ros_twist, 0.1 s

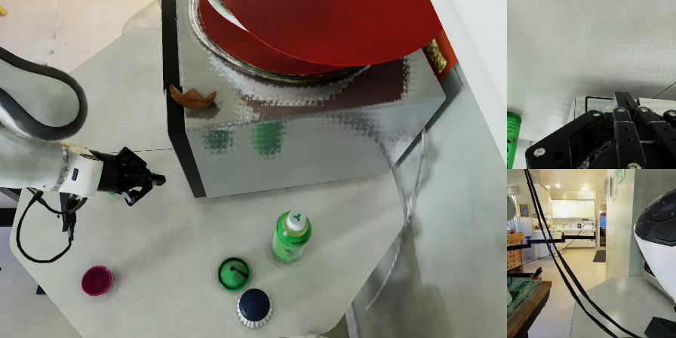R 647 -189 74, 62 20 -76, -30 95 1, 0. Camera 846 -511 743, 1 45 -89, 100 -3 0

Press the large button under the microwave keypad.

twist: {linear: {x: 0.000, y: 0.000, z: 0.000}, angular: {x: 0.00, y: 0.00, z: 0.00}}
gripper: {position: 0.000}
